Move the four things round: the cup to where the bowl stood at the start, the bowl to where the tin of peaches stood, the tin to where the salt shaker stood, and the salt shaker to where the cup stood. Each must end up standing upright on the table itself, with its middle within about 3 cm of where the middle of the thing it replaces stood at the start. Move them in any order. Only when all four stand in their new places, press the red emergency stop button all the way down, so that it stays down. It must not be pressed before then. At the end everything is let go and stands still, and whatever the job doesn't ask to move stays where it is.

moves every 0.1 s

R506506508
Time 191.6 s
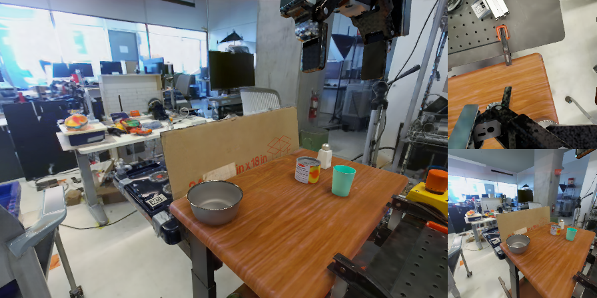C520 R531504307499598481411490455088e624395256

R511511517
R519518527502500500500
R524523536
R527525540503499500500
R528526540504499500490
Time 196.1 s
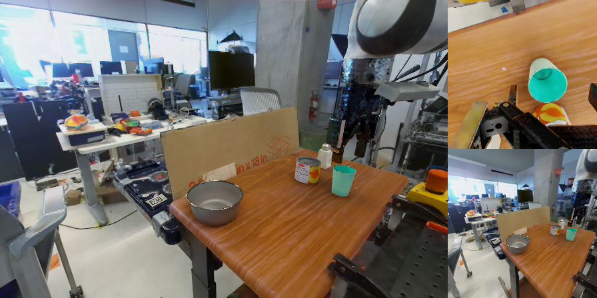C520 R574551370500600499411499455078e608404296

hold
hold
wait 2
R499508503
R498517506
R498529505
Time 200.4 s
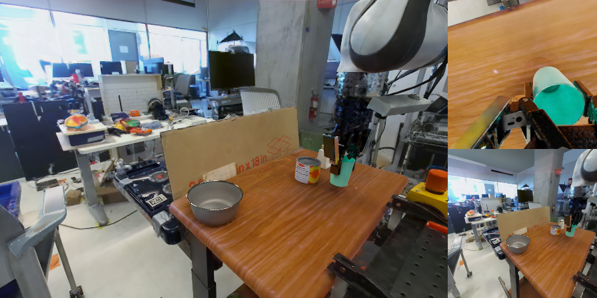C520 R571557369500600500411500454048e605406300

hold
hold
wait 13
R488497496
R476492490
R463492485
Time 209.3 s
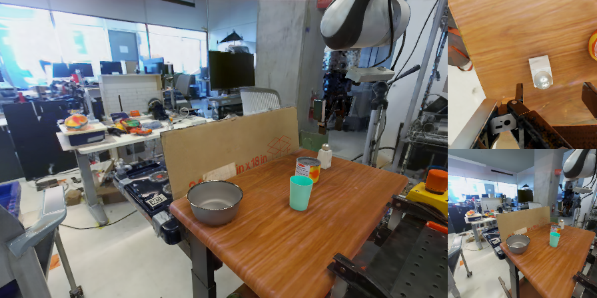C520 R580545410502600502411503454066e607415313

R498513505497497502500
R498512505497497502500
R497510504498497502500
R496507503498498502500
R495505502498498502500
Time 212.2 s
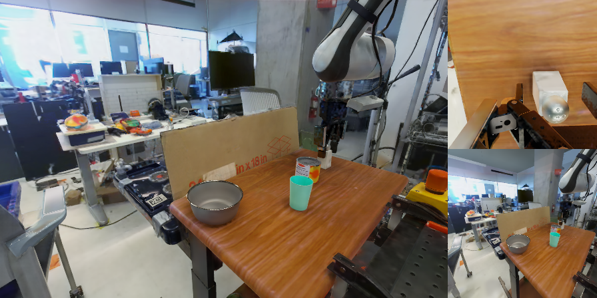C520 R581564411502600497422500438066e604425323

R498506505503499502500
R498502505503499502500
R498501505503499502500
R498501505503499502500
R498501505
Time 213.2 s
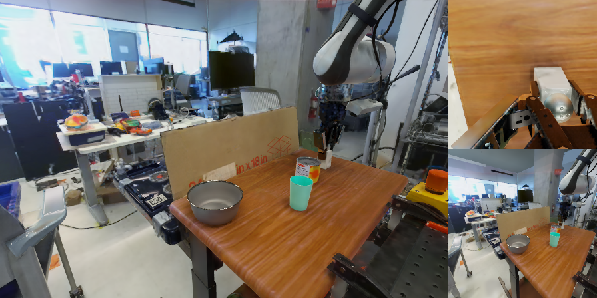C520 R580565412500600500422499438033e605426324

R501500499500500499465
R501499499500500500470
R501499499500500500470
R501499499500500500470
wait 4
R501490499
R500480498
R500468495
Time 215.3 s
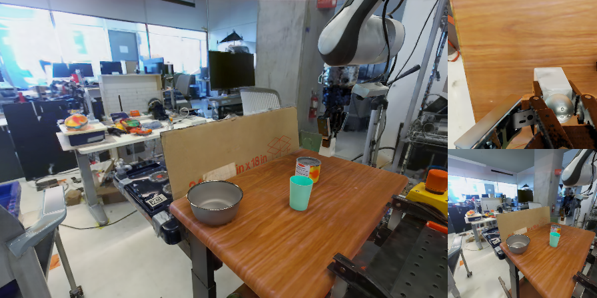C520 R580554410500600500422500437030e607419318

R499498501
hold
R501501502
R501501502
R501501502
R501501502
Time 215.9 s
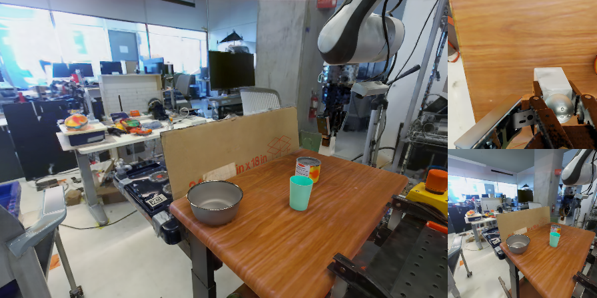C520 R580553410500600499422500437030e606419318

R500501502
R500502502
R499502502
R500502502
R500502502
R500502501
R500502501
R500502501
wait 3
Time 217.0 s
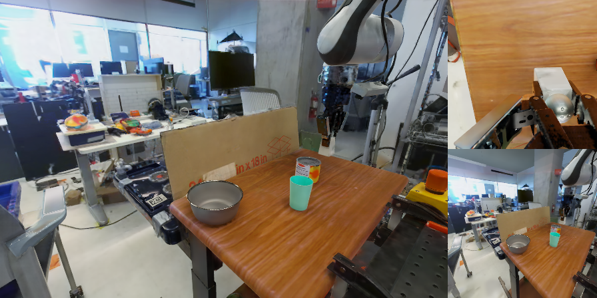C520 R580554410500600500422500437030e606419318

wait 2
R498489492
R497478484
R495474470
R494472456
R495474447
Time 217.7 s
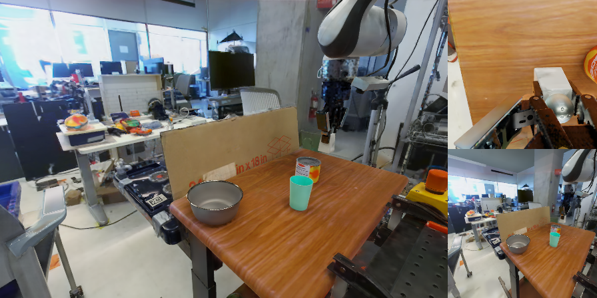C520 R578549406500600499422500437030e606416314

R496480440500502500490
R497486438
R497490438
R496498441503501501490
R496504443504501501490
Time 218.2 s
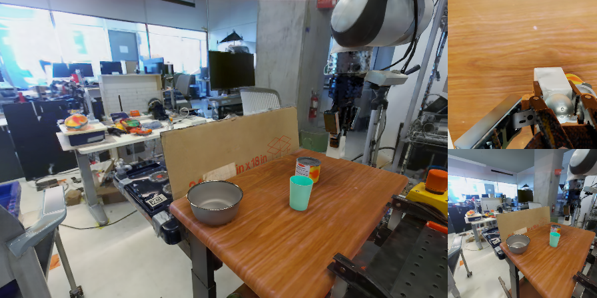C520 R576547387501600497421499438030e607408304

R496508445504501501490
R496516452503501501490
R497521462503501501490
R498522471503501501490
R499516481503501502490
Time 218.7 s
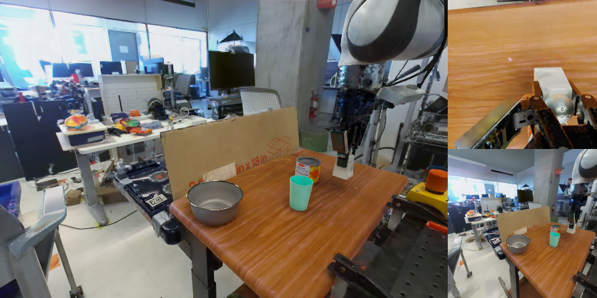C520 R574555373502600497421500439030e607406300

R499517488503501502490
R499516493503501502490
R498516495503501502490
R498515496502501501490
R498513496
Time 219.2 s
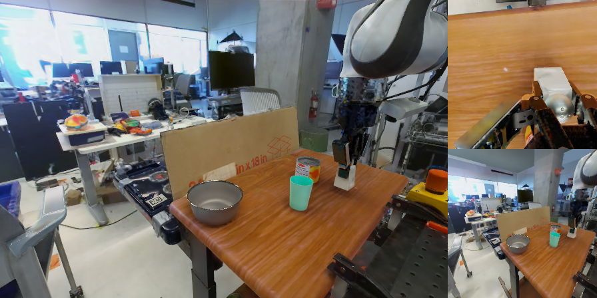C520 R575560371502600498421500439030e605408303

R497509497
R497508499503501502490
R496508499503501502490
R497509499503501502490
R497509499
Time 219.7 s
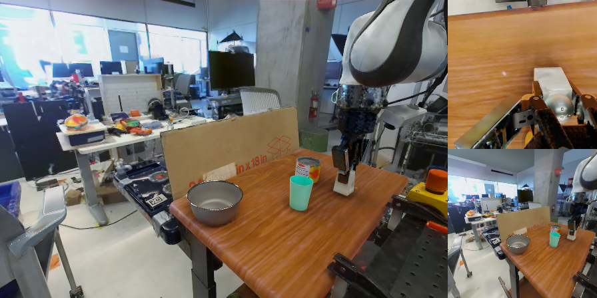C520 R575564370502600498421500439030e604409305

R497506499
R497503499
R496501499
R496500500
R496500499
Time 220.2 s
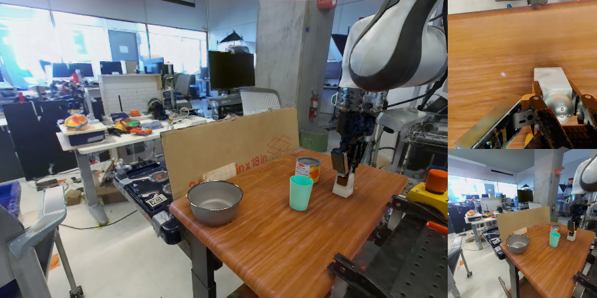C520 R574565371501600499421500439030e604410306

R498500498
R500500497501500501536
R501500498500500501536
R502499498500500500536
R502499499500500500528
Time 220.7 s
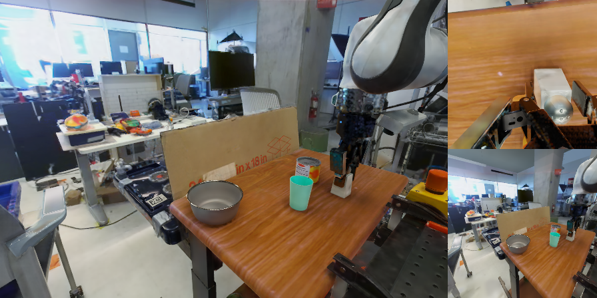C520 R574565370500600500420500440051e604410306

R501498500500500500519
R501498500500500500511
R501498500
R500498500
R500498500
R500498500
R500498500
R500498500
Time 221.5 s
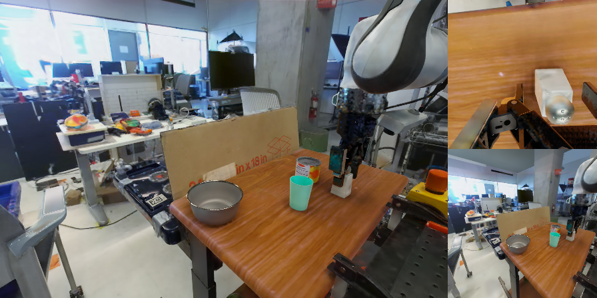C520 R574565370500600500420500440066e604410306

hold
hold
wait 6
R500488499
R500477499
R498457503
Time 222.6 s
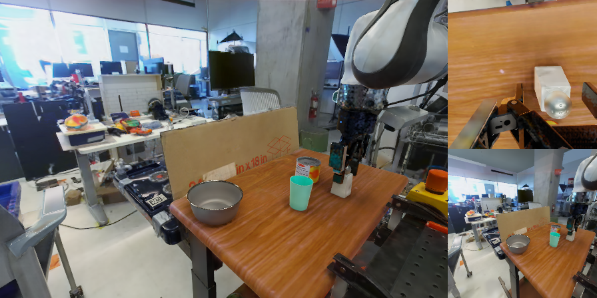C520 R574562370500600500420500440066e605408304

R495441506
R488448517
R480462527
R475478536
R479494530
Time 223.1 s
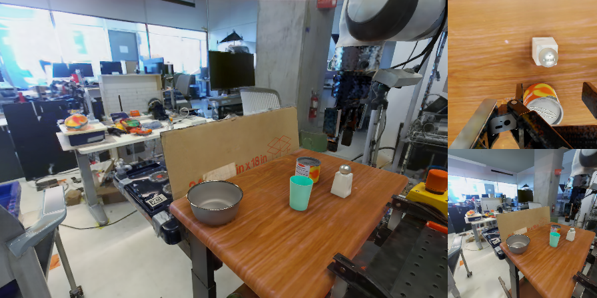C520 R569545377499600501421500439066e609403296

R478506530498500499522
R479515529498501498522
R478519529498501498520
R479519528498501499511
R481518525
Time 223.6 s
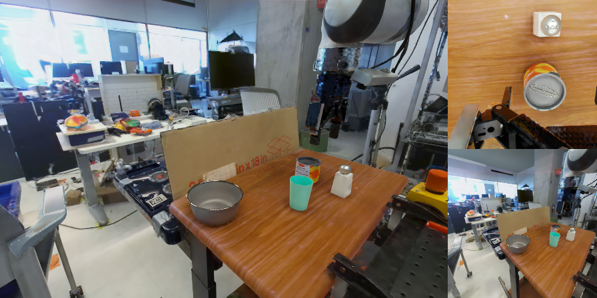C520 R564546385499600501421500439088e606407301

R485515519
R488515515
R490516511
R491517510
R491518509
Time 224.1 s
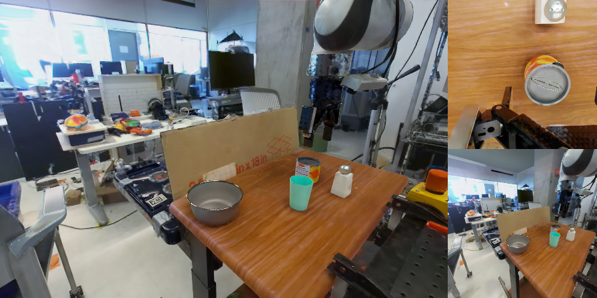C520 R562548388499600500421500439088e604410305

R491518509
R491518509
R491516509
R492513508
R492511508
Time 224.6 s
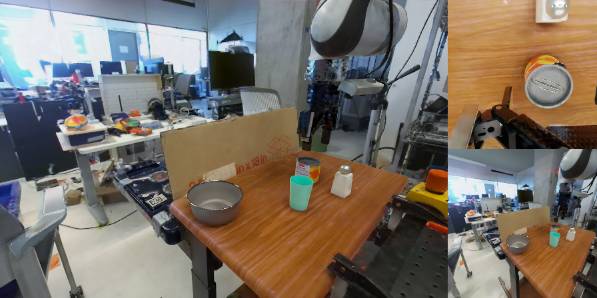C520 R562551389500600499421499439088e602411307

R492510507
R492509507
R493509506
R494509505
R495507504
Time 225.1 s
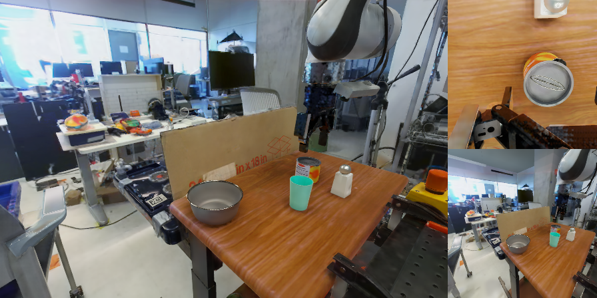C520 R560553390500600499421499439088e602413309

R497504503
R500501502
R501499501
R502498500
R502498500
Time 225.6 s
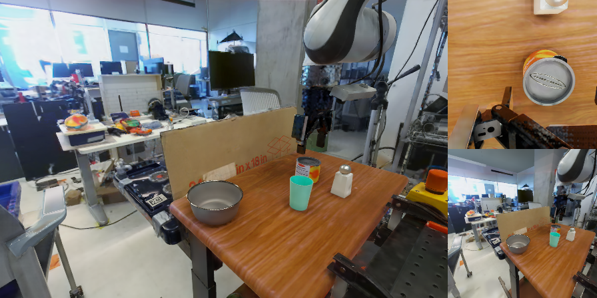C520 R559554391500600499420499440088e601414310

R501498499
R501498499
R500498499
R500498499
R500498499
R500498499
R501498499
R501498498
R501499498
R501499498
